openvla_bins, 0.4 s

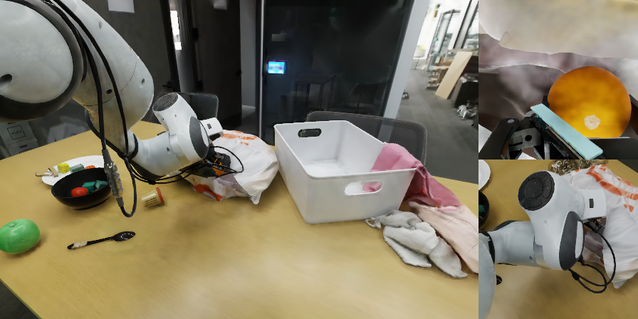R -80 27 844, 29 48 83, -88 -21 42, 74. Camera 455, -3 -89 -46

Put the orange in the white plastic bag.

128 128 128 128 129 129 255
